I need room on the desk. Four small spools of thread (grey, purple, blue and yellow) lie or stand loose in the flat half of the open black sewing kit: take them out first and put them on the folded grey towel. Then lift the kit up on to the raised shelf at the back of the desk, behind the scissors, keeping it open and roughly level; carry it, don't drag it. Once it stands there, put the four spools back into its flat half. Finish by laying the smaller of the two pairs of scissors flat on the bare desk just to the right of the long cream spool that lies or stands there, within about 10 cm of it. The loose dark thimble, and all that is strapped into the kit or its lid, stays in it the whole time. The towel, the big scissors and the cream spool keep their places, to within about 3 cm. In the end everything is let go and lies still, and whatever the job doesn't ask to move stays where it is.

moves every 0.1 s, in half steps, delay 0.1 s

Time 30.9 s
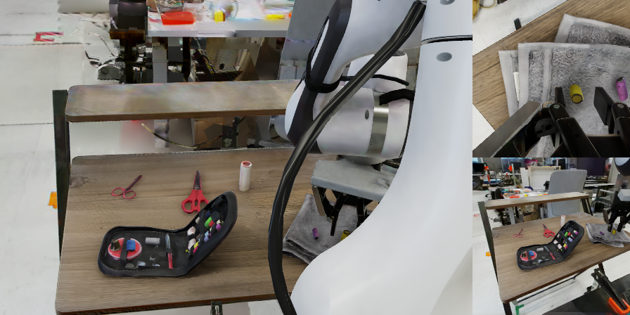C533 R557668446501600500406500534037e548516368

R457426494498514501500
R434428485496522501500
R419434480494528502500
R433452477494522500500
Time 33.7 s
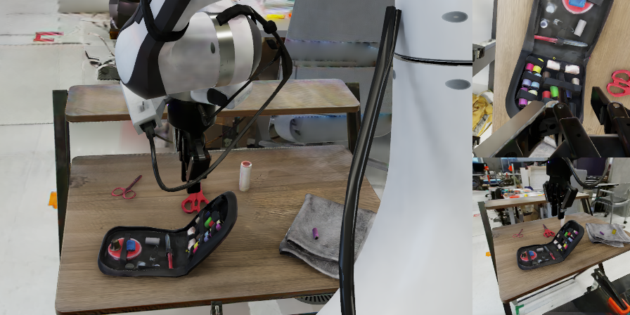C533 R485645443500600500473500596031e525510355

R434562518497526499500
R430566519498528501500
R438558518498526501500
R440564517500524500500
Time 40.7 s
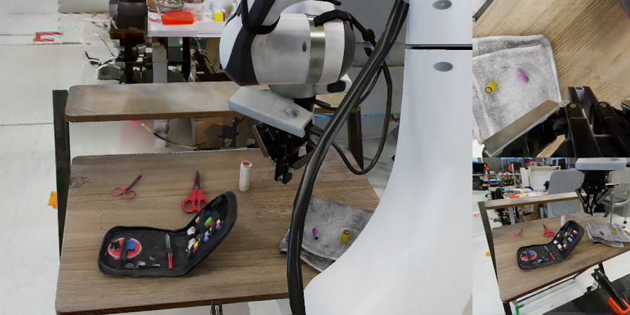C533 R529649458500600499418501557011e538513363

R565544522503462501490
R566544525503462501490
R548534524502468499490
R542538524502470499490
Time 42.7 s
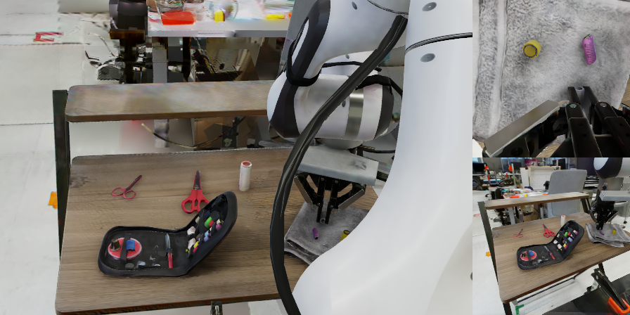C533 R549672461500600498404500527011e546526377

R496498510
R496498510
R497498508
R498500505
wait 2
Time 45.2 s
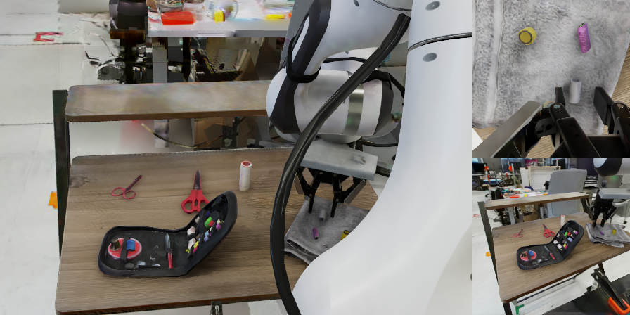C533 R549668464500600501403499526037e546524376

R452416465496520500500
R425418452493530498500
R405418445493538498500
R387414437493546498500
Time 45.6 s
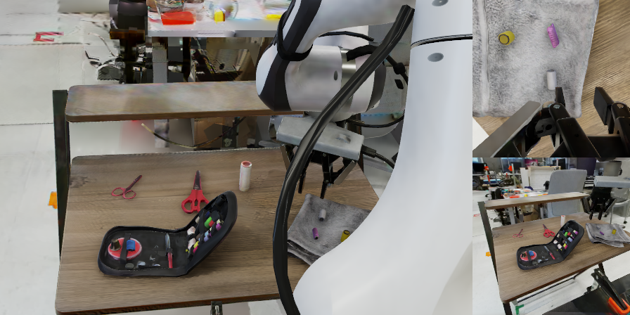C533 R541658464499600503407498535037e544519371

R377408435493550498500
R391414436493546498500
R405422441494542500500
R421430443494540500500
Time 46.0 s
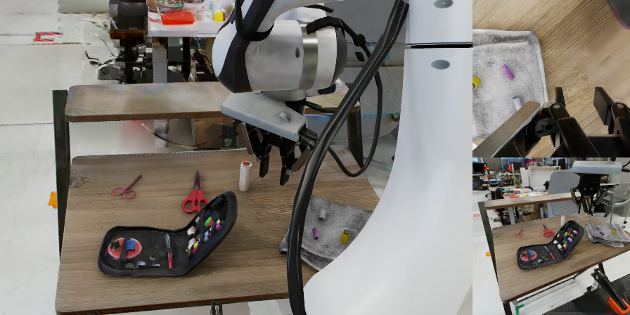C533 R522648459499600502417498555037e537513364

R453448452493530498500
R449458453493530498500
R440466453493530498500
R426468450493534498500
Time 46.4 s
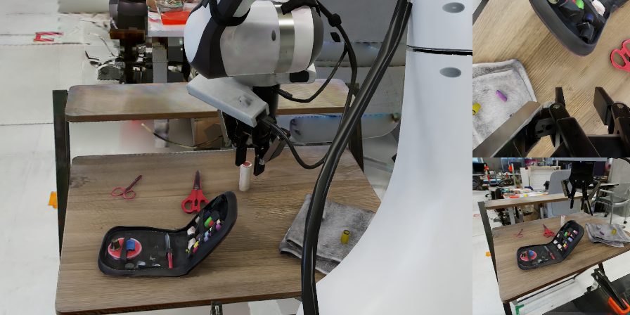C533 R512641456499600502427498568037e534510359

R441472454493526498500
R437480454495526498505
R435488455495530498505
R426496454495534498500
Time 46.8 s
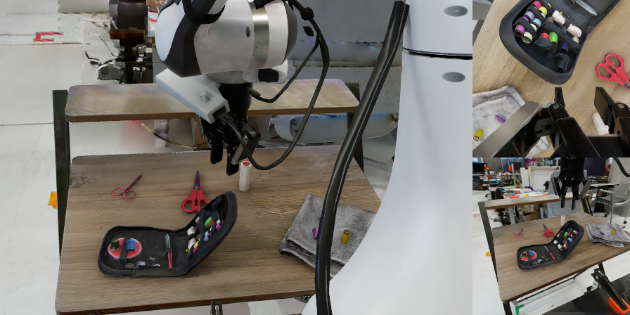C533 R500640453499600502437498577040e531509357

R441496459495526498500
R440510462495526498500
R438522464495528498500
R430536465495532498500
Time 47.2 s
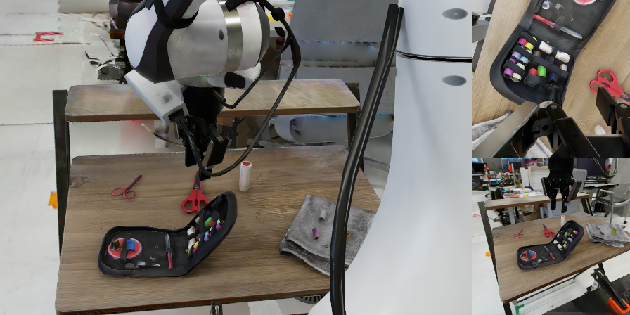C533 R490640449499600502448498586042e528510356

R444532473495524498500
R438538479497526499500
R433540488499528498500
R423546490500534500500
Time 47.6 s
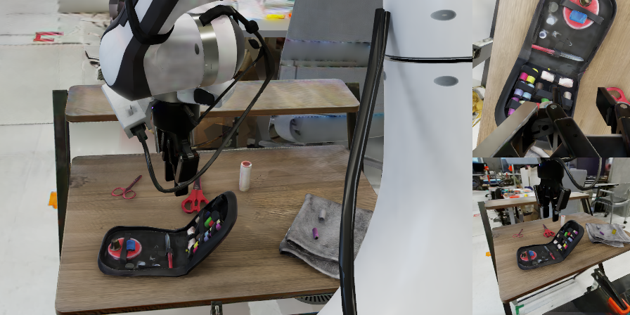C533 R481645444500600500460500592042e524511357

R437538493500526500500
R434540492500526500500
R432542492499528498500
R442534495499526498500
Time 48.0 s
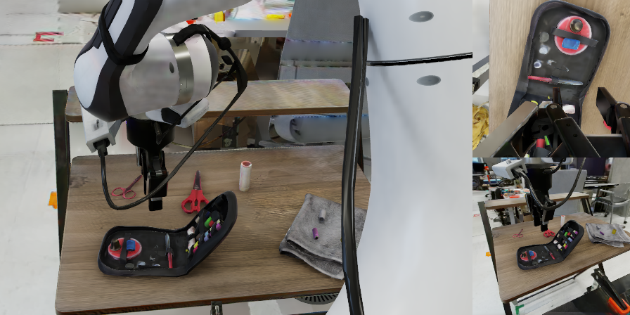C533 R471651441500600500473500596042e519515359

R445542496500524500500
R450550498500524500500
R464560501500518500500
R473568502498512501500
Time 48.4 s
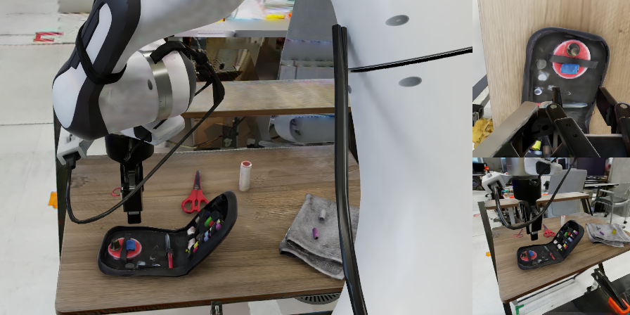C533 R463658439500600500485500599042e514519362

R481552506498508501500
R490548506
R493540509
R494536507
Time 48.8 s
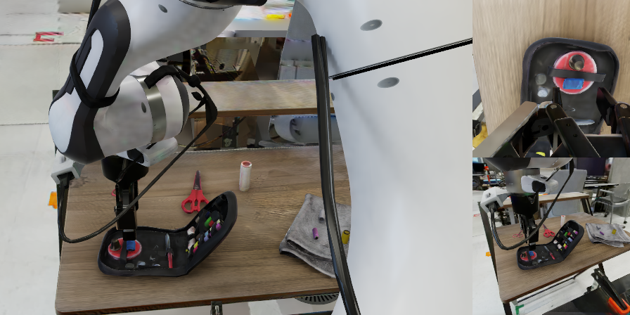C533 R462666439500600500486500599042e511523365

R494530507
R495526504
R494522502
R496520501
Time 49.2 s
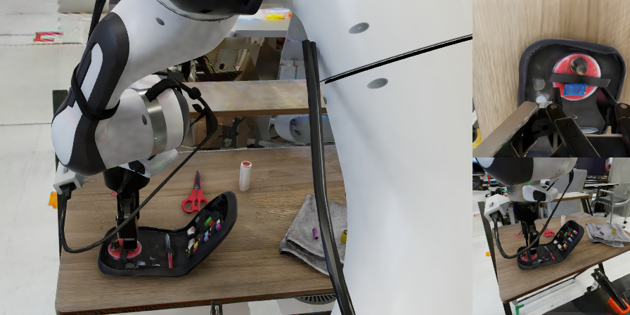C533 R462670439500600500487500599042e510526367

R496518501
R496520501
R496518501
R496512501
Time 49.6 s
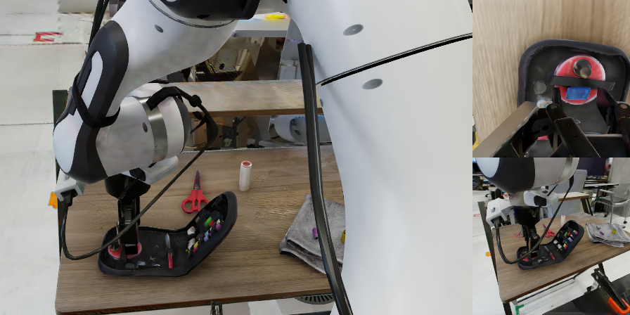C533 R463673439500600500487500599042e509527368

R495506504
R495502504
R495500504
R495500504
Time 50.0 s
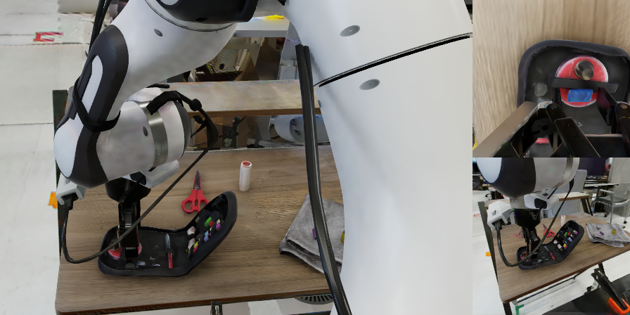C533 R463674439500600500487500599042e508528368

R497500503
R496502501
hold
hold
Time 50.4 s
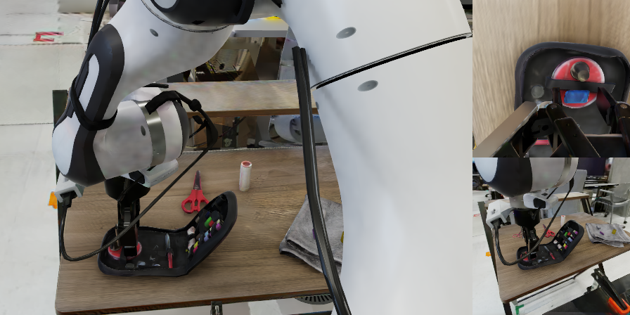C533 R462674439500600500489500599042e508528368

hold
hold
hold
hold
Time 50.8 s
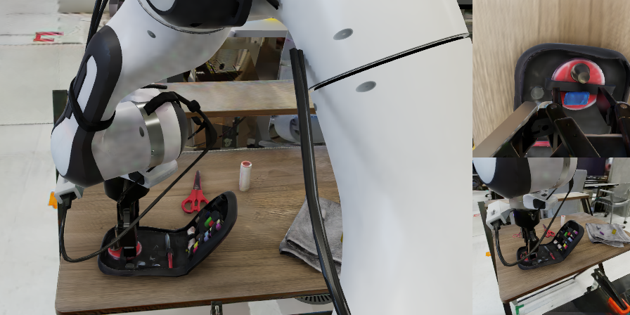C533 R462675439500600500488500599042e507529368

hold
hold
hold
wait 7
R499498498500500500460
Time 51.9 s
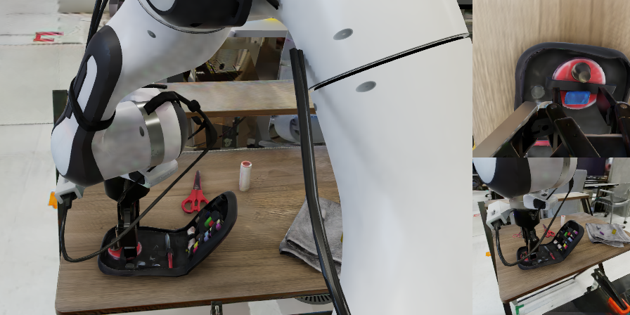C533 R462675439500600500488500599042e507529368

R499498498500500500460
R499498498500500500462
R500498500500500500471
R500500500500500500474
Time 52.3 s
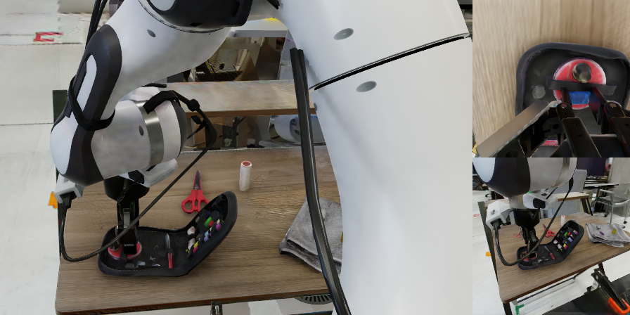C533 R462674439500600499488501599026e507528368

R500500500500500500474
R500500500500500500474
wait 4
R500476500
R500452500
R506430500
R513412499
R530410499
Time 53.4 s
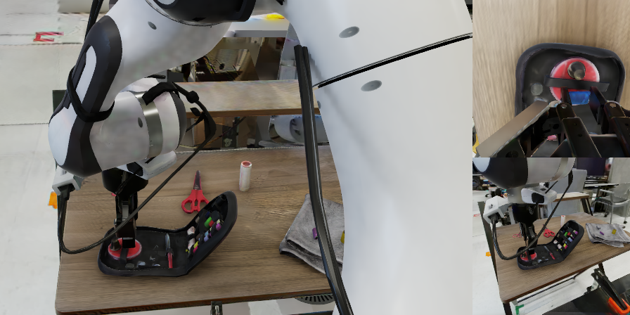C533 R461670440500600499488501599026e508526366

R544414498
R566422498
R580430496
R604424497499500498490
